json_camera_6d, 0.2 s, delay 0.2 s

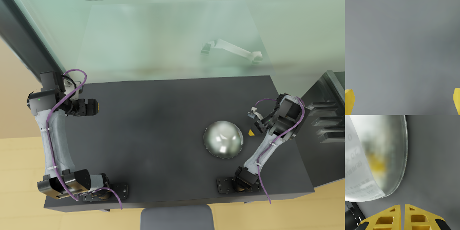R 411 96 1043, -63 59 51, 62 -2 78, 0. L -367 -25 807, -1 6 100, 100 -6 1, 93. Camera 986, 0 -51 -86
{"right": {"position": [0.411, 0.096, 1.043], "rotation": [-0.472, -0.806, 0.357, 0.621, -0.017, 0.784], "gripper": 0.000}, "left": {"position": [-0.367, -0.025, 0.807], "rotation": [-0.061, -0.997, 0.055, 0.998, -0.060, 0.015], "gripper": 0.093}}

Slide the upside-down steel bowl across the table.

{"right": {"position": [0.403, 0.106, 1.054], "rotation": [-0.453, -0.823, 0.342, 0.648, -0.041, 0.760], "gripper": 0.000}, "left": {"position": [-0.358, -0.027, 0.824], "rotation": [-0.067, -0.996, 0.063, 0.997, -0.069, -0.029], "gripper": 0.033}}
